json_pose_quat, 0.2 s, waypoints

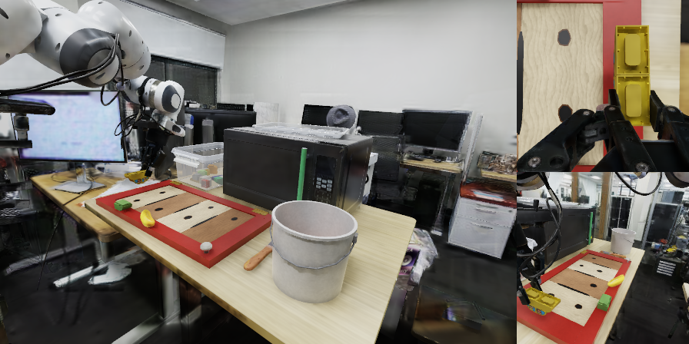R 586 266 80, -42 1 -91, 3 100 0, 31. Camera 74 -554 354, 81 52 -27, 55 -83 5
{"arm": {"position": [0.586, 0.266, 0.080], "rotation": [0.213, -0.015, -0.977, -0.002], "gripper": 0.031}}

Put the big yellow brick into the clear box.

{"arm": {"position": [0.590, 0.265, 0.133], "rotation": [0.212, -0.020, -0.977, -0.003], "gripper": 0.000}}
